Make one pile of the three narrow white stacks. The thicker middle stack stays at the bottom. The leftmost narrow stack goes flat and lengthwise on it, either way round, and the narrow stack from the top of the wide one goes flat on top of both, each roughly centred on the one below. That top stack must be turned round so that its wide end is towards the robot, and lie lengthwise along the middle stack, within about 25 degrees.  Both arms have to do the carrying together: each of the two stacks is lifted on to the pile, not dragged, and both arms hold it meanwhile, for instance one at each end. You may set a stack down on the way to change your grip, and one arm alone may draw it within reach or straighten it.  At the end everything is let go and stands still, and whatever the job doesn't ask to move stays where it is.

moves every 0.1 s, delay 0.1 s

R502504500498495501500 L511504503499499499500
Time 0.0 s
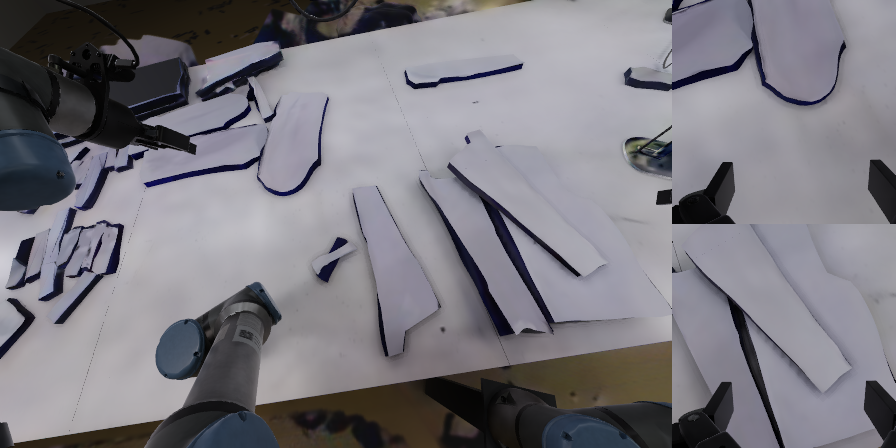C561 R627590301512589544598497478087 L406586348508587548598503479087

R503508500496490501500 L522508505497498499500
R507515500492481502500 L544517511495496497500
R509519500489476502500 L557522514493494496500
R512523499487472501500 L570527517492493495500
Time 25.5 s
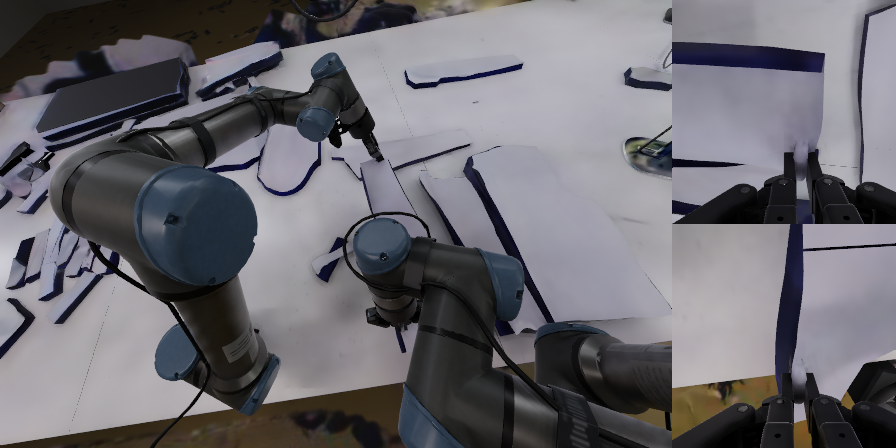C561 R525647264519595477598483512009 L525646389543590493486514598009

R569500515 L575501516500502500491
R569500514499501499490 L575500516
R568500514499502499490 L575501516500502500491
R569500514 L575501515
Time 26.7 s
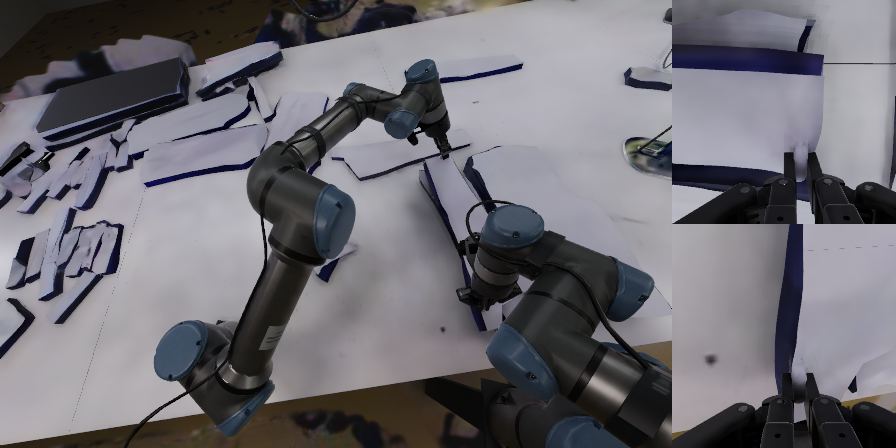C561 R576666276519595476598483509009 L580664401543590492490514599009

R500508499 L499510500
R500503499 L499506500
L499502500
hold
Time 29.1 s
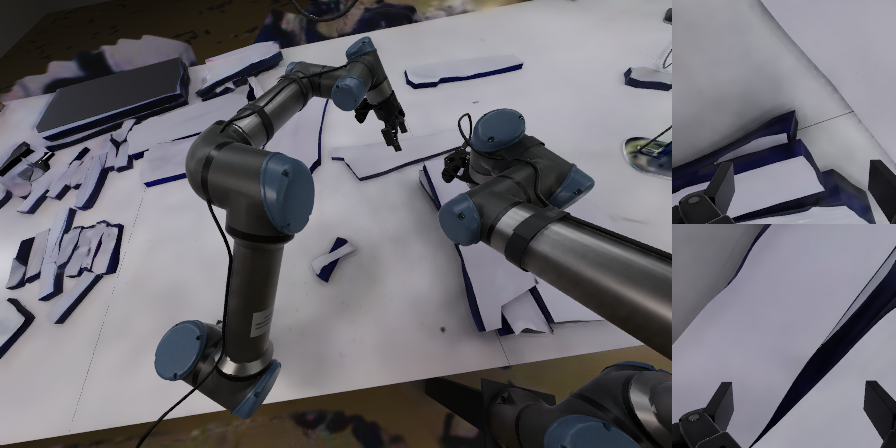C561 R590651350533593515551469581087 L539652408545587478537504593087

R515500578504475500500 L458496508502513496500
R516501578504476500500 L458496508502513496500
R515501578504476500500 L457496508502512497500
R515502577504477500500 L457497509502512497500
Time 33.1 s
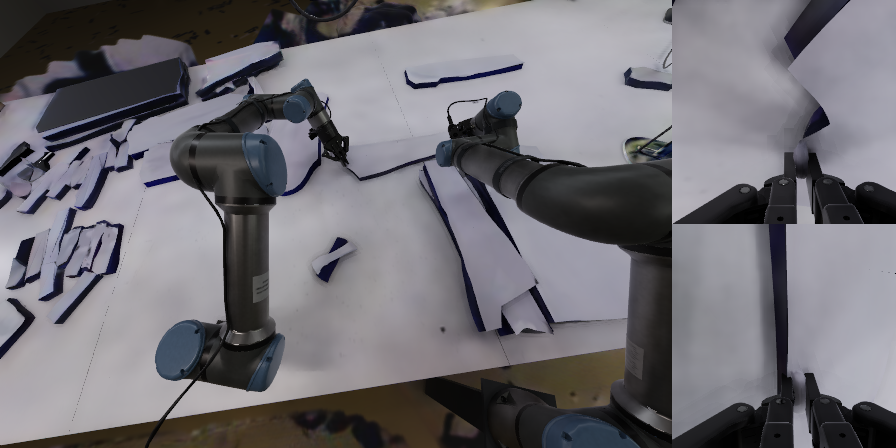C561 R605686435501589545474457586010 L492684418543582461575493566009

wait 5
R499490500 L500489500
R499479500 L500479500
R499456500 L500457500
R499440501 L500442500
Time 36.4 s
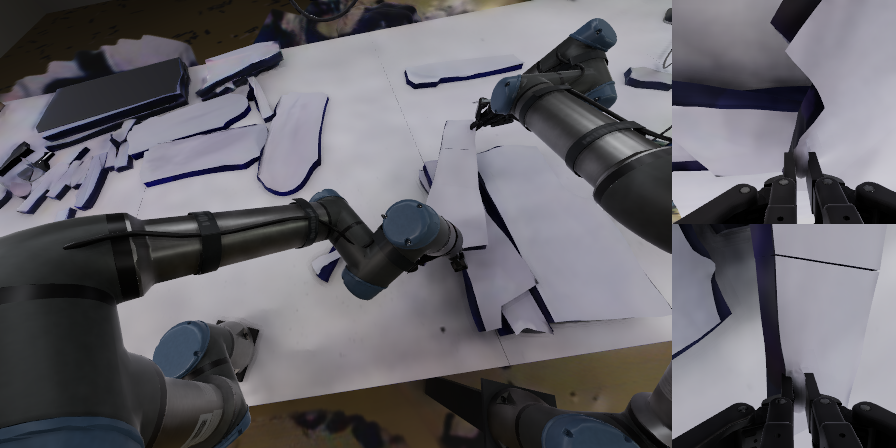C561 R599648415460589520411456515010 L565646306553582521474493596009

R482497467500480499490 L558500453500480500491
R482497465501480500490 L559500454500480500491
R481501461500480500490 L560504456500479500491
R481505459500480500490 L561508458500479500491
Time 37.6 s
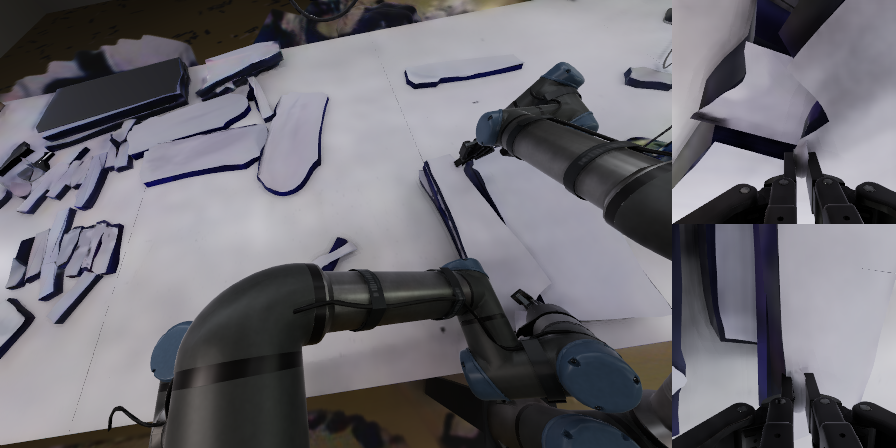C561 R586664390455589501414457474010 L605662277539582542434493575009

L499501503
L499500503
L499500503
L499500503
L499499503
L499499503
L499499503
L499499504
L499499503
L499499503
L499499503
R501500499500500500534 L499499504501500500535
R501500499500500500534 L499499503501500500535
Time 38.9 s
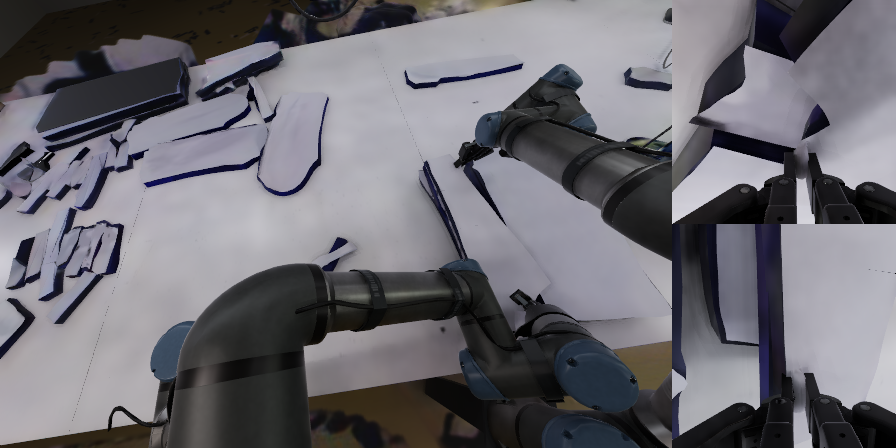C561 R586664390455589501414457474010 L605663277538582542434493575009

R501499499500500500534 L499498503501500500535
R501497500500500500522 L499498502500500500522
R501487500500500500510 L499491502500500500508
R501476500 L499484501
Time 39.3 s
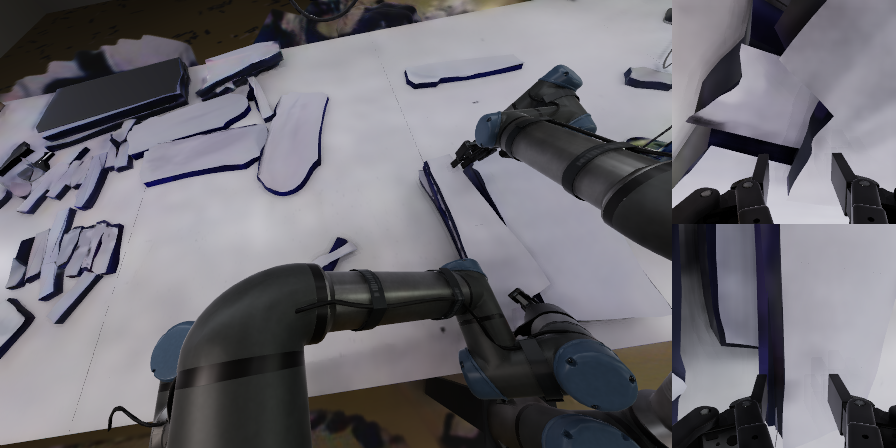C561 R586664390455589500414456474043 L604663277538582542434493575044

R509454501500500500540 L490469501500500500540
R516440501500500500540 L480458501500500499540
R535446501500500500540 L455462501500500499540
R548464500501500500529 L436475501500500499528
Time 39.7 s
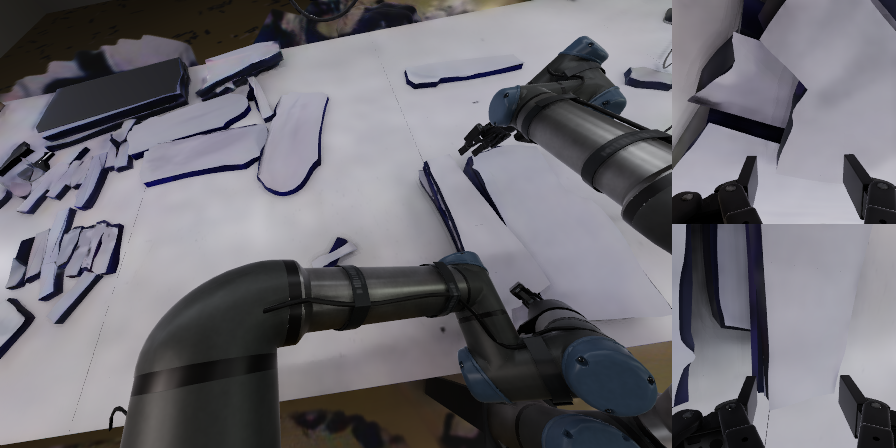C561 R592646390455589500414456474070 L597651277538582542434493575073

R559485500501501500516 L423489501500500500515
R559495501 L423493502
R557501501 L426497501
R554500501 L430497502
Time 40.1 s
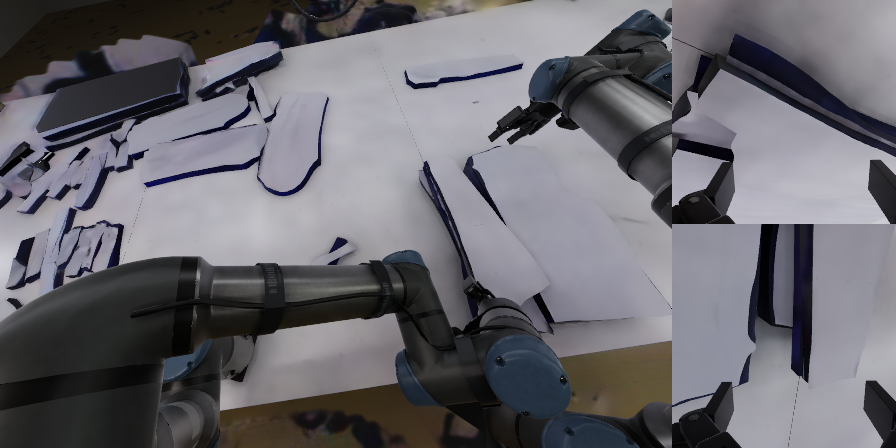C561 R613642390455589501414457474087 L569648278538582542434493575087

R540501500 L448498501
R528501500 L464498501
R513501500 L484499500
R506501500 L493498501
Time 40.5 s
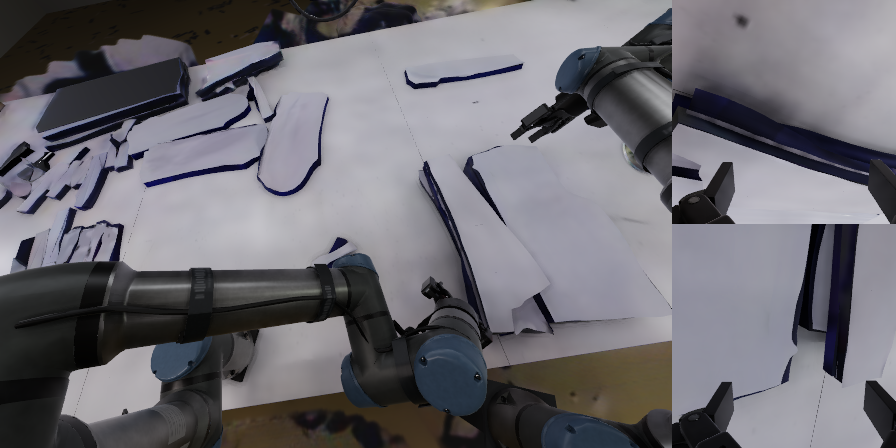C561 R624642390455589501414457474087 L554648278538582542434493575087

hold
hold
hold
hold
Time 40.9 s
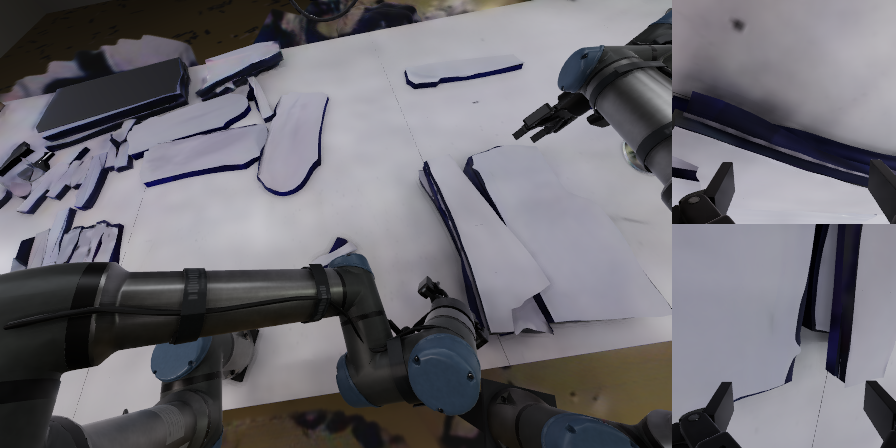C561 R624642390455589501414457474087 L554648278538582542434493575087

hold
hold
hold
hold
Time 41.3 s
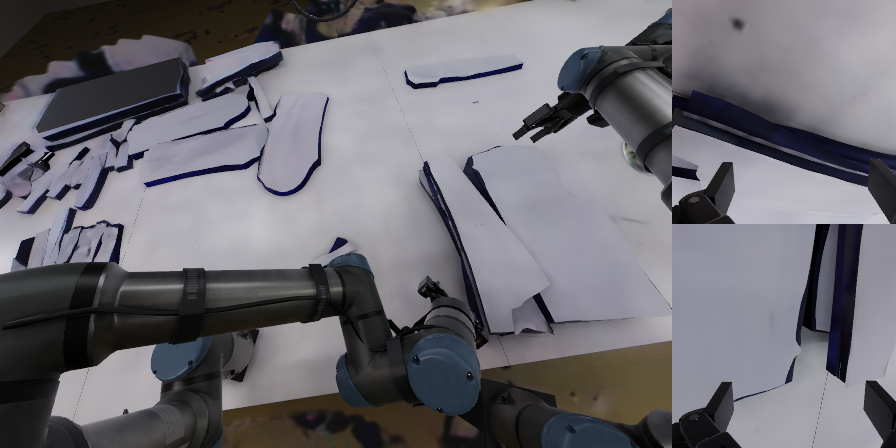C561 R624642390455589501414457474087 L554648278539582542434493575087

hold
hold
hold
hold
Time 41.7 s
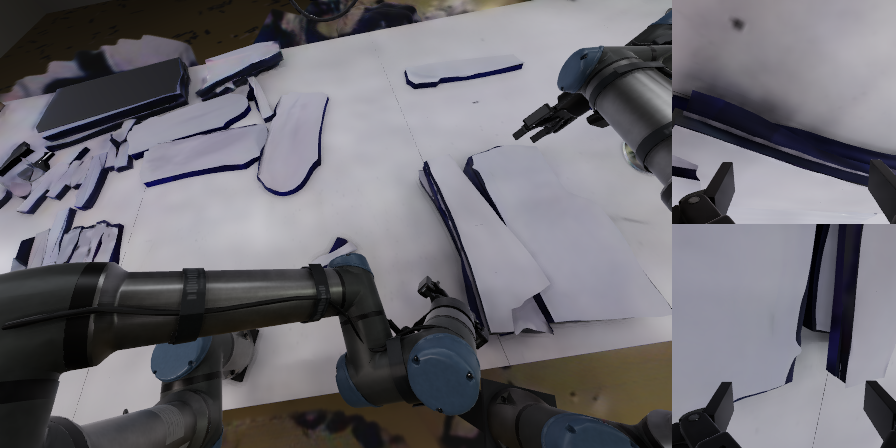C561 R624642390455589501414457474087 L554648278539582542434493575087

done
